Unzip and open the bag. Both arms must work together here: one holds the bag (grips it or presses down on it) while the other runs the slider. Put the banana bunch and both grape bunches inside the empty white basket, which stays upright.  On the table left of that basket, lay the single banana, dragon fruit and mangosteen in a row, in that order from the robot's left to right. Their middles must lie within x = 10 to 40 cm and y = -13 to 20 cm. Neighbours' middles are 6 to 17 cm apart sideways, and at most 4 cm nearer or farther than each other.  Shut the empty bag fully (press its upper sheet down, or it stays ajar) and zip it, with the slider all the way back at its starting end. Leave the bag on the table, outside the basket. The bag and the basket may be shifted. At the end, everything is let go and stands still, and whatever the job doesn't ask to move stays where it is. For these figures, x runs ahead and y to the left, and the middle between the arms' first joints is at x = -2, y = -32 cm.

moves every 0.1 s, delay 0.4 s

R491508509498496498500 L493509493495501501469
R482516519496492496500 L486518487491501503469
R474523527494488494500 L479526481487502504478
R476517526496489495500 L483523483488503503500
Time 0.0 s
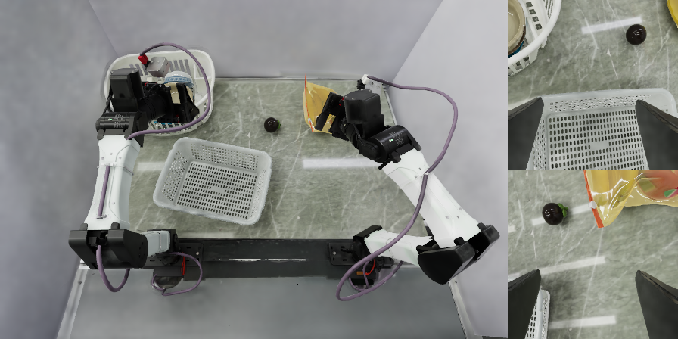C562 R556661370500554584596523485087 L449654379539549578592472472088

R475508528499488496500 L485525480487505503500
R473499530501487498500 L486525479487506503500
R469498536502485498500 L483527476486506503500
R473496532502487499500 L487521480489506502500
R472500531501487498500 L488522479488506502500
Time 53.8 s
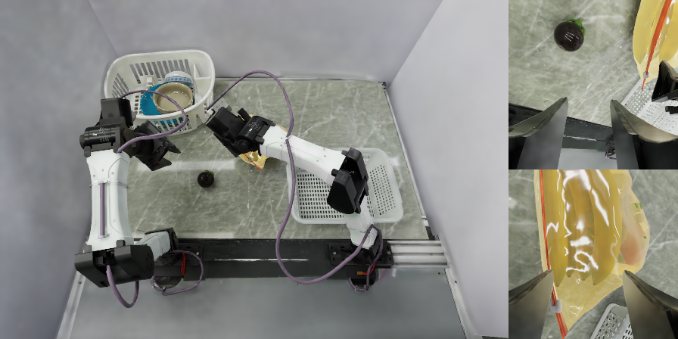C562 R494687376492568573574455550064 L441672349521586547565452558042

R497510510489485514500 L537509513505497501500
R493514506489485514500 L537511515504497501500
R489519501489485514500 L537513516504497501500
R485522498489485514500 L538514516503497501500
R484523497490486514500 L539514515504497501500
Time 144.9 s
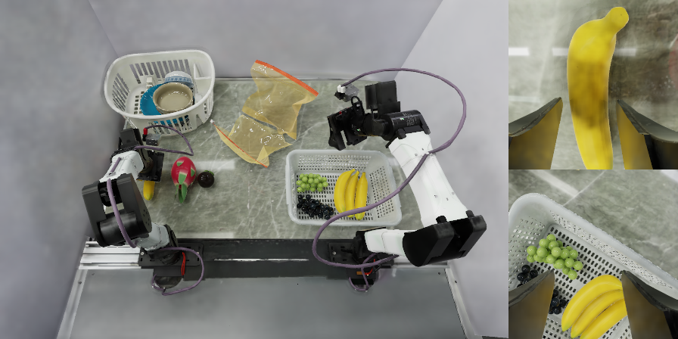C562 R563674369468576557586497552062 L405720358485591538599517499052

R500488541508500504500 L508461495500500499500
R500486542508500504500 L514465493499499498500
R501482550509500504500 L517462494500498497500
R502485542508500504500 L515466497502498497500
R502487541508500504500 L518469497503495494500
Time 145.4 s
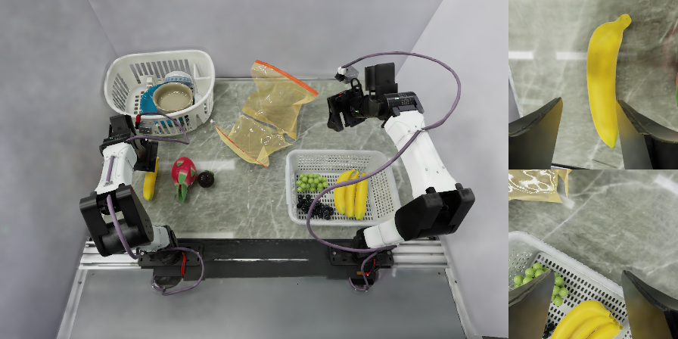C562 R563672382467573560586497550062 L405708359484591539598518499052

R502487541508500504500 L522474496504492491500
R501483549509500504500 L528474498504490488500
R502486541508500504500 L524476499505492490500
R503487540507501504500 L527476501506491489500
R503487540506501504500 L530478501506490488500
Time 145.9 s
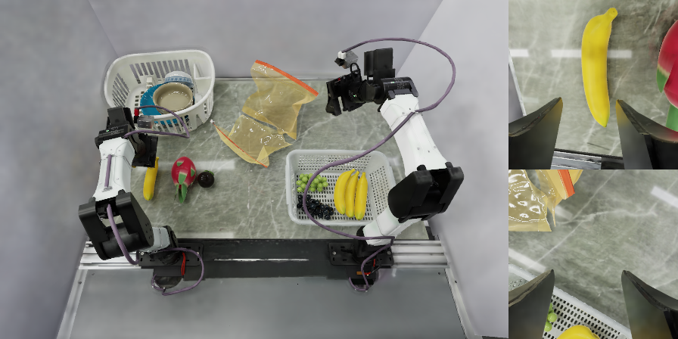C562 R563669397466569564587497549062 L409700358488592538599513501052

R503483548507501504500 L535477502507489486500
R503488537505501504500 L529478502506491489500
R498497533504501504500 L530477502507490488500
R493501532503501505500 L533477503507488487500
R490499537504501505500 L536476503507488486500
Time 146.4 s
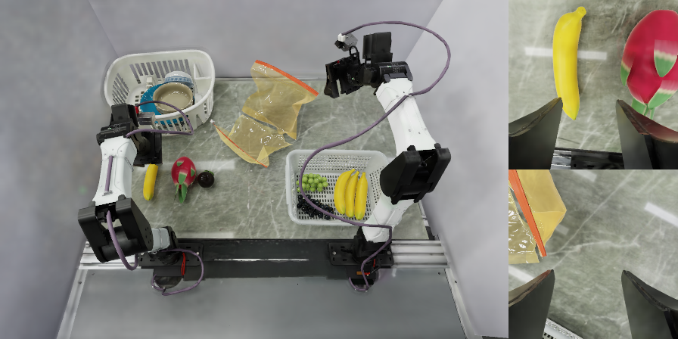C562 R563665415465562570588495548062 L418697358496592540599500511052

R481503538505502505500 L538477503508488485500
R474508534505502505500 L537478503508487484500
R466510532506502505500 L537479503508487484500
R473502526507501504500 L527483503506489488500
R476505522507502504500 L530488503506489487500
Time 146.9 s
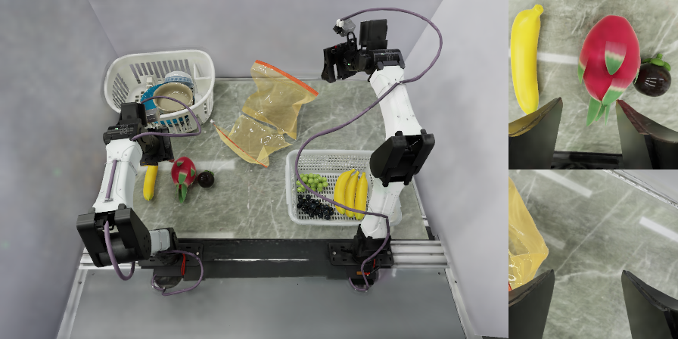C562 R562666429465559573589495546062 L429693359504590544597485520052

R479510518506503503500 L533491503506487485500
R479511516506503503500 L534492503506488485500
R475516506504503502500 L539492505508486482490
R472515497502502502500 L543493507509484481490
R480510496502502502500 L534494506508487484493
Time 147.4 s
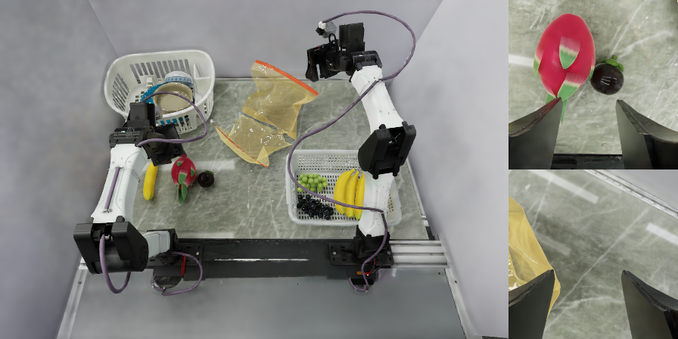C562 R551672436463556574588497547062 L440690359512586549590470530052

R481493490503502502500 L535495508509485483500
R481478487506503503500 L535496512510483482500
R487473488507503503500 L529497510509485485500
R480469480505498502500 L534497510509485484500
R475465477504494501500 L533496515511482482500
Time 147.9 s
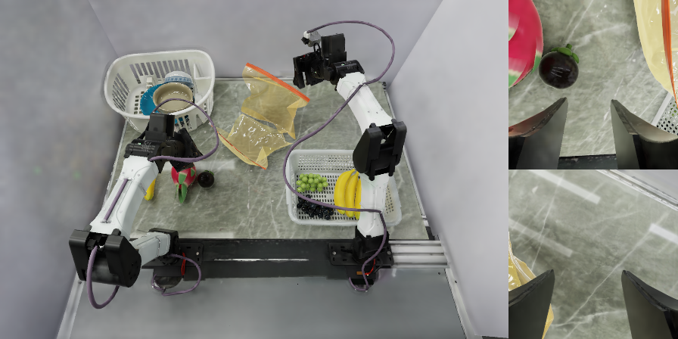C562 R541682435463558572588497548062 L454692358522581555579453538042

R480469480504495500500 L527495513510484485500
R477471474501491499500 L527497515510485485500
R475470470501487498500 L523495521511484485500
R478469471501487497500 L520497521510486487500
R474475468500484497500 L518503523508490490500
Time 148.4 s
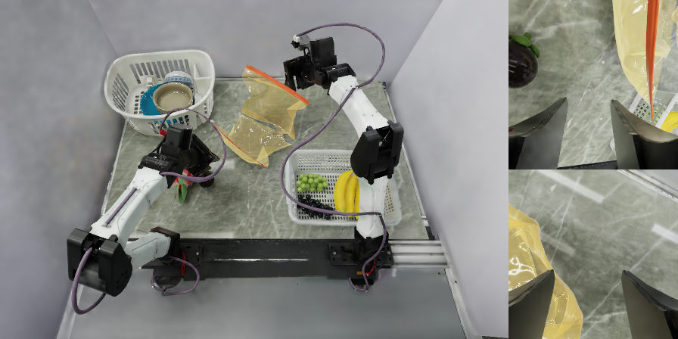C562 R532681429461559570586497551062 L468698357528575560565439546042

R471483464497481496500 L514506528507492494500
R474489468497482496500 L511506527506493496500
R472497467495481496500 L511509527506495497500
R470510467493480494500 L510510528506496497500
R474518471492482494500 L509508526506497498500
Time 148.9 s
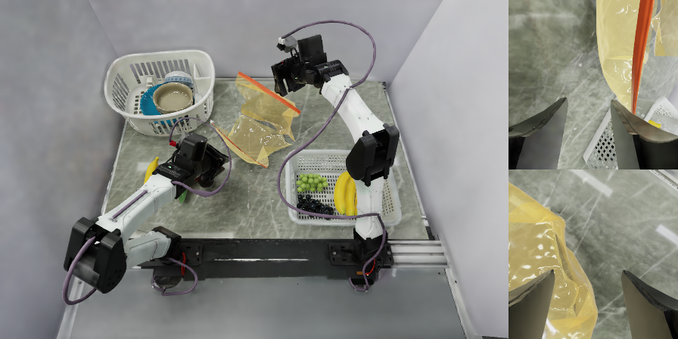C562 R522676420454563563578495562062 L474703362529569567552430549042

R473524469492483494500 L506502519506497498500
R474526467492484495500 L504493513506498498500
R480518474494488496500 L502488509506497498500
R480523473496490496500 L501490507505497499500
R480530471497492495500 L501492506504498499500
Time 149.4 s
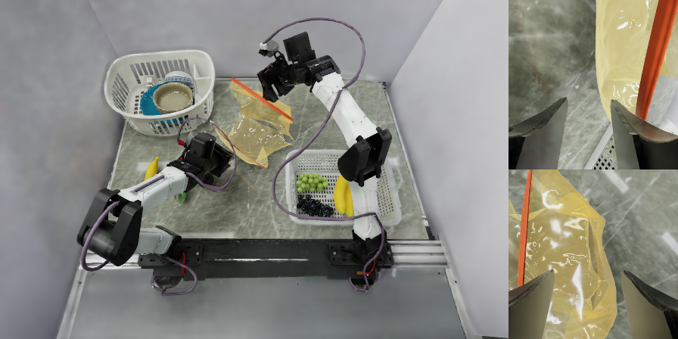C562 R510676410446568549563494578062 L478711369528569567551430550042

R486527476498494496500 L499492506504497499500
R486517475503496497500 L499493505503498499500
R486501478510499500500 L499495503
R491490486512500502500 L500496502
R488493485512501502500 L500497501
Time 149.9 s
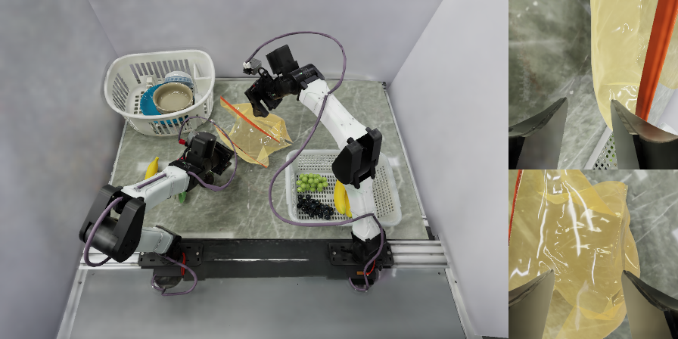C562 R502689399446577534552498585062 L478710370529566569549428548042

R485498487512502502500 L500497500
R489509489509503502500 L501497500
R491513490507502503500 L501497500
R500506504503503506500 L501498500
R510504512499503507500
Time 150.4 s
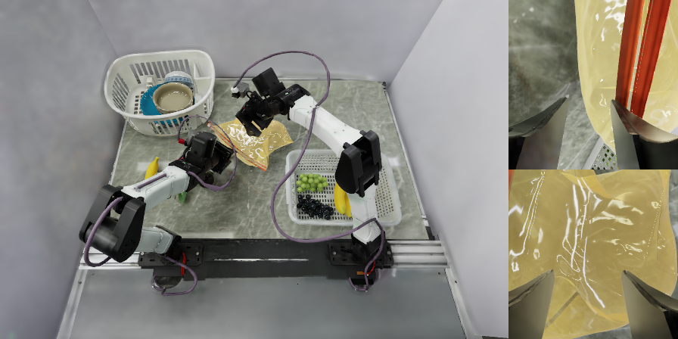C562 R497695390448577537548491587062 L478709371528565571548427548042

R516505515494503507500
R520505518493502507500
R517506514494502505500 L498485496498501502500
R511507508495501503500 L496471492495501504500
R506508503497501501500 L493458488493501505500
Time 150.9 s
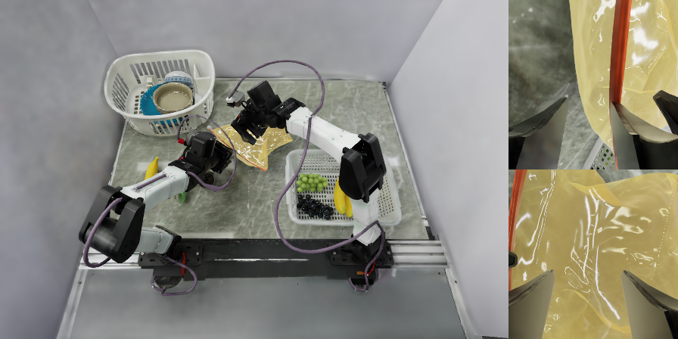C562 R494698388445573540549490587063 L478709371528565571548427548042

R503507500 L487458501491502507500
R503507500 L480473509487502509500
R503507500 L477492512484503511500
R503507500 L475504517483503511500
R503507500 L477507518483505510500
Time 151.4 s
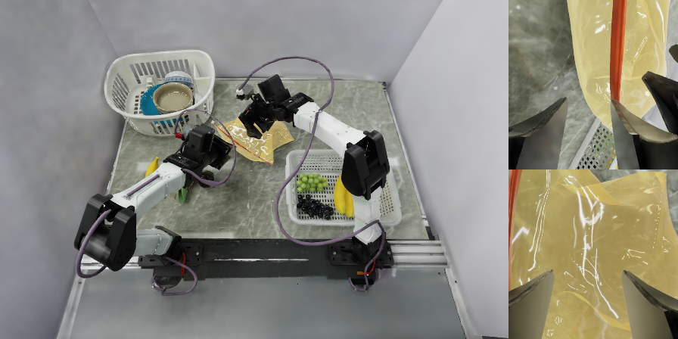C562 R498697392442572538551495586063 L478695371528564572548426547042

R503506501 L478503522484506509500
R503506501 L483501518487506507500
R503506500 L486502513488506506500
R503506500 L488505508489506505500
R503505500 L489504508489505505500
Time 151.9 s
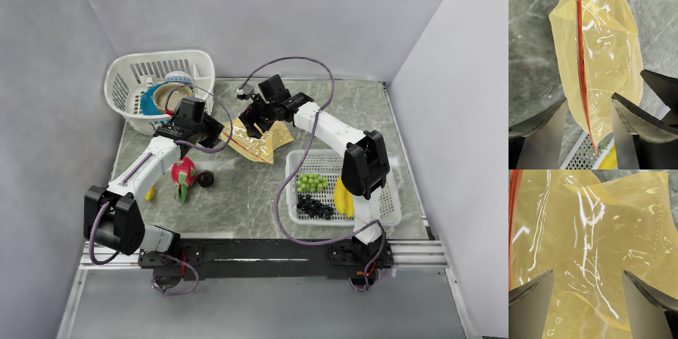C562 R498697392441572538550496586063 L469688383520574564554437556042

R503505499 L489505508491504504500
R504505499 L491505506491504503500
R504505499 L492506503492504503500
R504505499 L493505503492503502500
R503505499 L494506503493503502500
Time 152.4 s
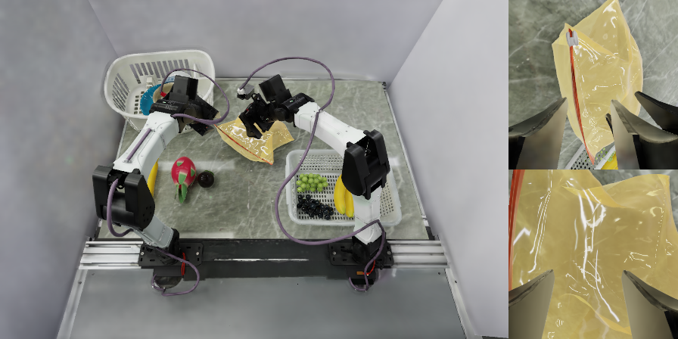C562 R497698392440571537550497586063 L464685391517579559559444558042

R503505499 L494505503493503502500
R504505499 L494506504493503502500
R504505499 L495506502494502502500
R504505499 L496507499494502501500
R503505499 L497508497494502501500
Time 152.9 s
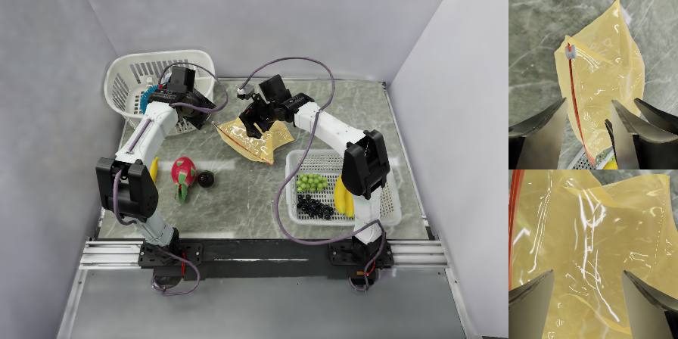C562 R497698392440571537550497586063 L462684394516581556561447559042

R503505499 L497507497495502501500
R503505499 L498507499495502500500
R503505499 L498507499496502500500
R504505499 L498507499496501500500
R504505499 L499505498497501500500
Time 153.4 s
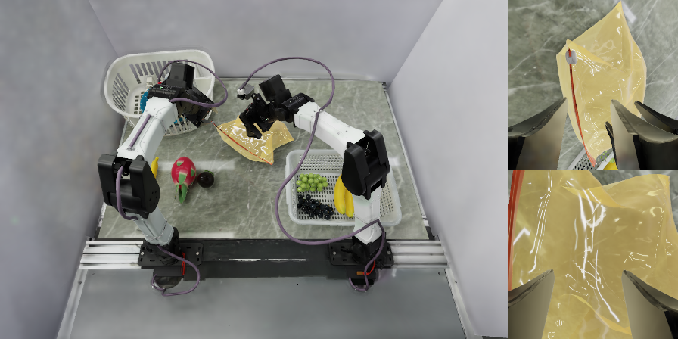C562 R497698392440571537550497586063 L462683395516582555562449560042

R503505499 L500501498
R503505499
R504505499
R504505499
R503505499
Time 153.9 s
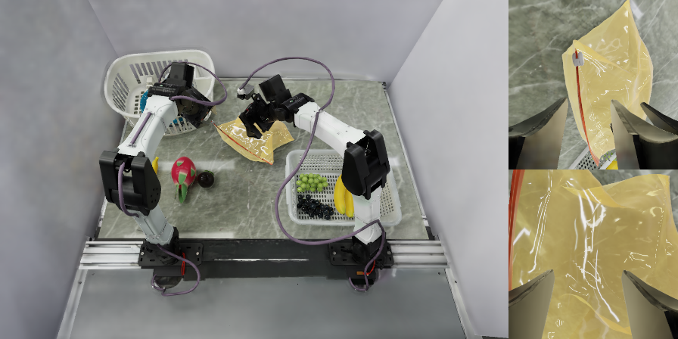C562 R497698392440571537550497586063 L461686394516585551563451561042

R504505499 L499511503501496500500
R503505499 L499519504501493500500
R504505499 L499526505500490500500
R503505499 L499523504500491500500
R503505499 L500518507502493500500
R503505499 L500516510502495500500
R503505499 L501518509501496501500
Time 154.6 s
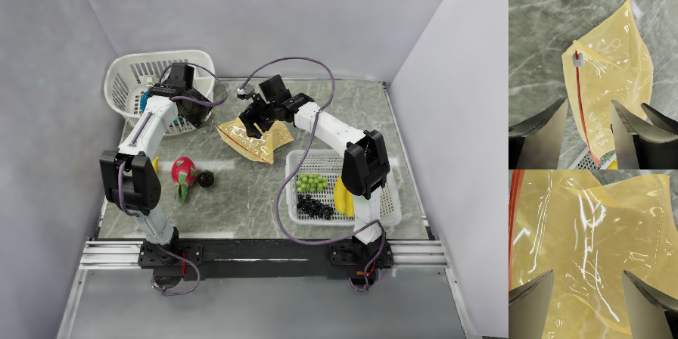C562 R497698392440571537550497586063 L461689394516585550561452563042

R504505499 L501517507500497501500
R504505499 L501517505500497501500
R503505499 L501516504
R503505499 L501517504
R503505499 L501518505
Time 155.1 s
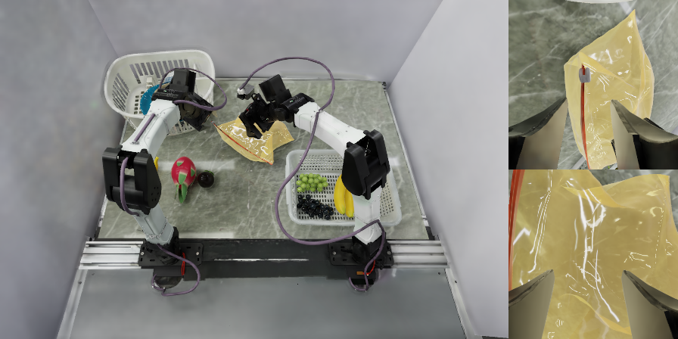C562 R497698392440571537550497586063 L460692397514584552558451565042

R503505499 L501518505
R503505499 L501515503
R504505499 L501513501
R504504499 L500510500
R503505499 L500510499
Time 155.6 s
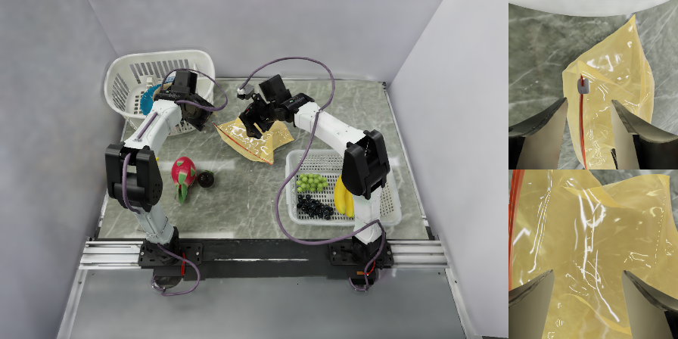C562 R497698392440571537550497586063 L461695399514584552558450565042

R503505499 L500510499499498501460
R503505499 L500511499499498501460
R503505499 L501509499499498501472
R504505498 L501506499500499501492
R504504498 L501506499500499501492
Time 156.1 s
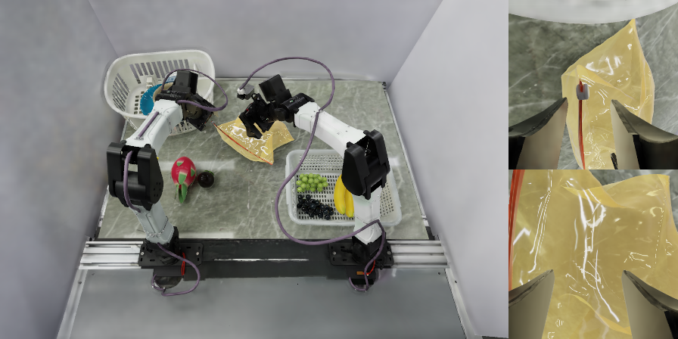C562 R497698392440571537550497586063 L461696399513584552558450565029

R503504498 L501506499500499501492
R503504498 L501505499
R503503497 L501505498
R503503498 L501505498
R503503498 L501505498
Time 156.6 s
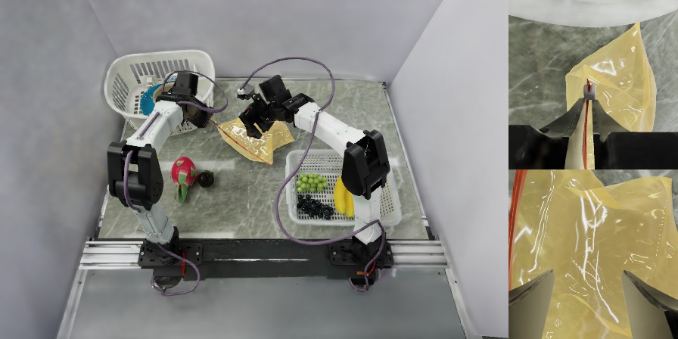C562 R497698393440571538551497586063 L461697399513584553557450565009

R502503498 L500504498
R502503498 L500504498
R502503497 L500504498
R502502498 L500504498
R502502498 L500504498
R501502498 L500504498
R501501499 L500504498
L505502494
L510500489
L517500484
L520500480
L519501481
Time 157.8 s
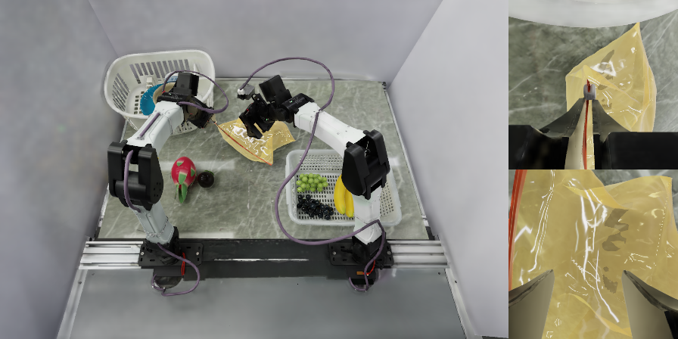C562 R498698393441571538551496586063 L461697400513584553558450565009

L512501486
L509500489
L508500490
L508500489
L509500489
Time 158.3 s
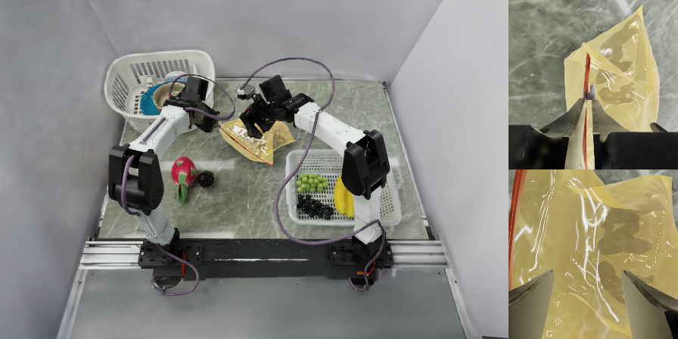C562 R498698393441572538551496586063 L467697394512584553558451565009

L508500489
L508500490
L508501490
L506500492
L504500494
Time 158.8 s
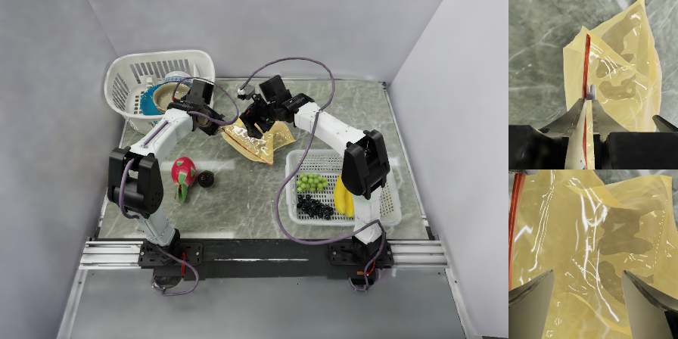C562 R498698393441572538551496586063 L470697392512584553558451565009

L502500496
L502500496
L502500496
L502500496
L502500496
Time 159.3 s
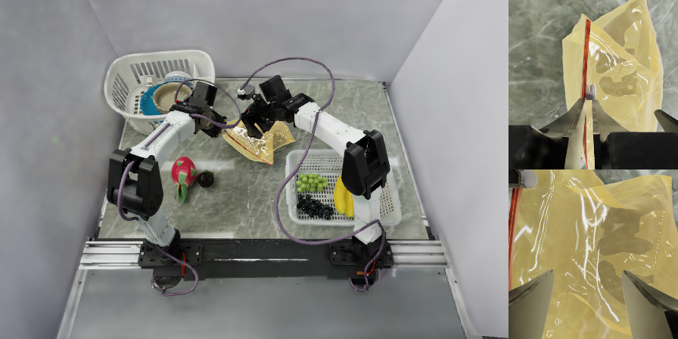C562 R498698393441572538551496586063 L471697391511584553558451565009

L502500496
L513500485
L523500475
L522499476
L525499474
L526499473
R499500499 L522499476
R498500499 L526499473
R498500499 L527500472
R498500499 L523500475
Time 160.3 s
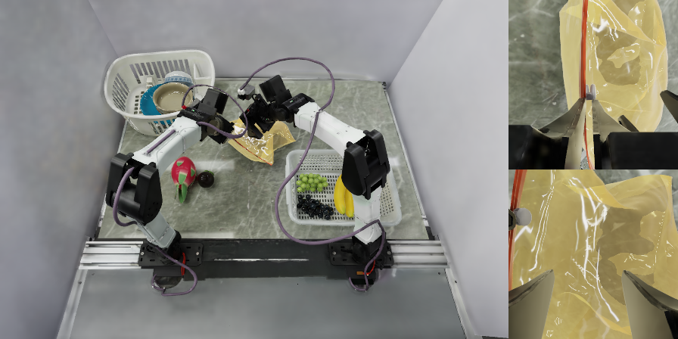C562 R498698393442572538551496586063 L479698383511584553559451565009

R498500499 L526500473
R498500499 L526500473499498498492
R498500499 L523500476499498498492
R498499499 L522500477499498498492
R498499499 L518499481499498498492
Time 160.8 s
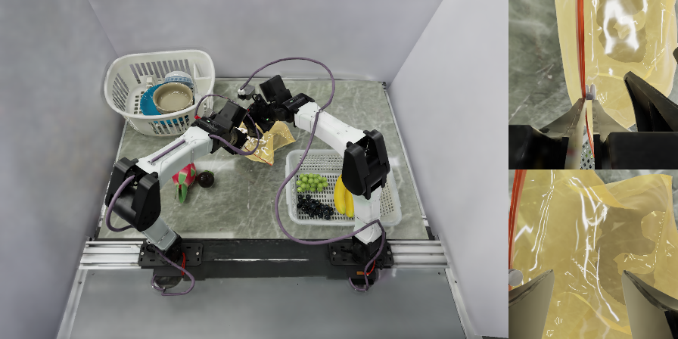C562 R498699393442572538551496586063 L490698374511584553559451564009

R498499499 L516499483
R498499499 L513499486
R498500499 L509499489
L507500491
L506500492
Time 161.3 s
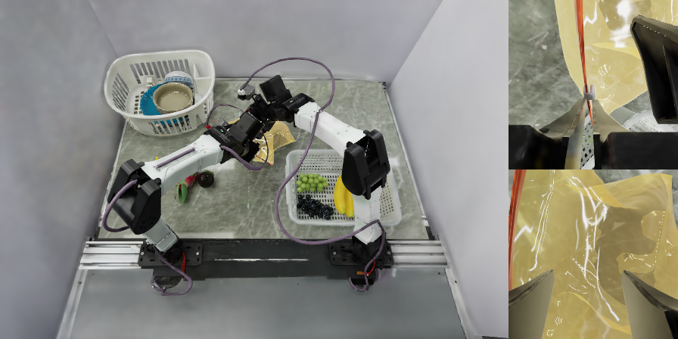C562 R498699392442572538551496586063 L499699365512584553559451564009

L506500492
L507500491
L508500489
L507499490
L506499490497502500492
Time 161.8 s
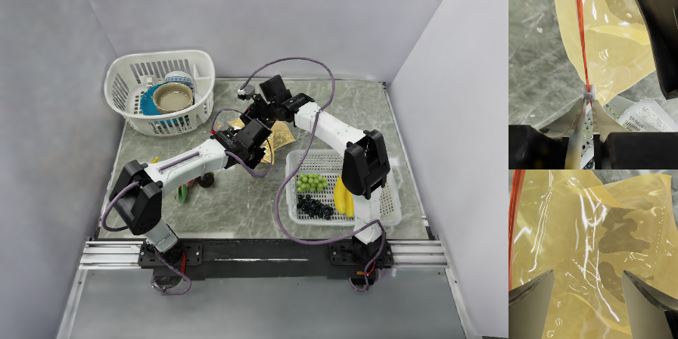C562 R498698392441572538551496586063 L502699363511583554557450565009

L505499490497503500492
L505499491496503500492
L505499491496503500492
L505499491496503500492
L505498491497503500492
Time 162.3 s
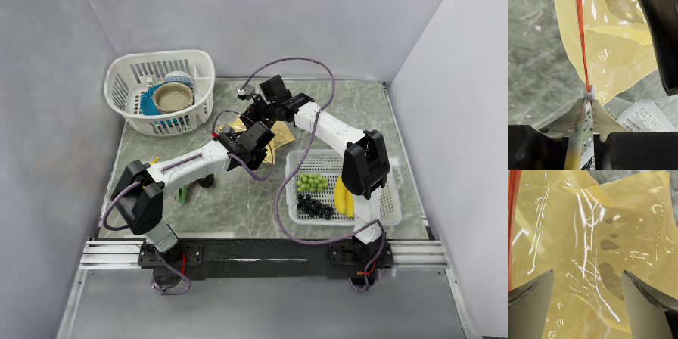C562 R498698392441572537550496586063 L503699362510583556555449566009

L504498492497503500492
L503499492497503500492
L503499492497503500492
L503500492497503500492
L503500493498503499492
R499502500 L503500493498503499492
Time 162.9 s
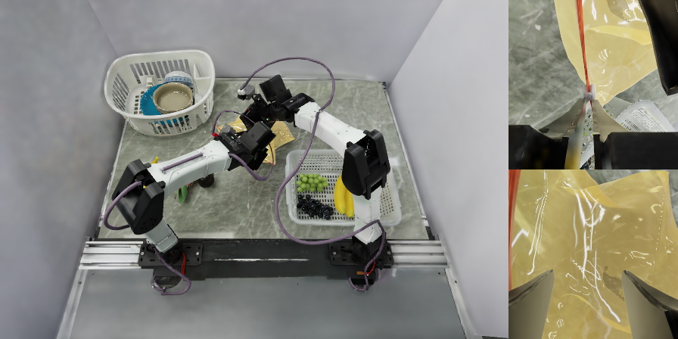C562 R498698392441572537550496586063 L503699362509583555555449566009

R499502500 L503500493498503499492
R499502500 L503500493498503499516
R499502500 L503500493498503499516
R499502500 L503500494498503499514
R499502500 L497497505
R499502500 L493495514505496500500
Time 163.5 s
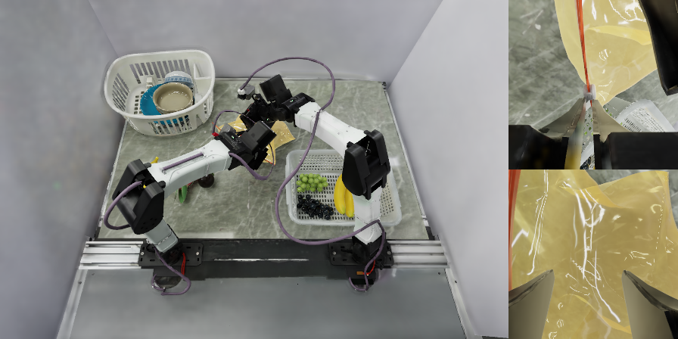C562 R498698392441572537550496586063 L503699362509583555555450567009

R499502500 L492495515505496501500
R499502500 L493495514505496500500
R499502500 L496495511505497500500
R499502500 L498495508504498500500
R499502500 L498484496503499500500
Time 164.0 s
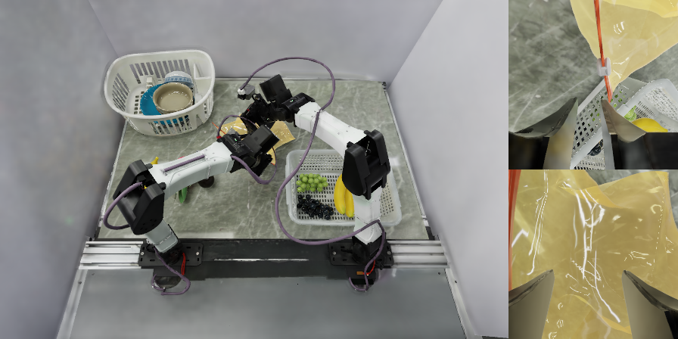C562 R498698392441571537550496586063 L506700357513587548559454566024

R499502500 L495473485
R499502500 L495472483
R495501494504501496500 L492466475
R491500488509500493500 L488468470
R490500487511501492500 L487477470
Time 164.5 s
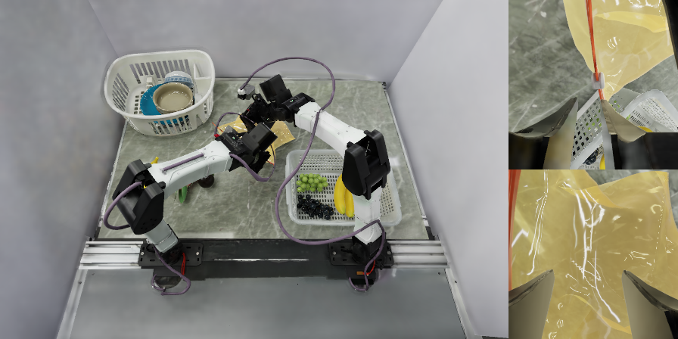C562 R498698392441571537550496586063 L504698359511585552558452566024

R490500484513501490500 L485475468497498501500
R489500484514501490500 L483474467497498501500
R490500487512501492500 L485478469497498502500
R492491485512501493500 L488486477497498502500
R493482483510500495500 L491495487497498502500
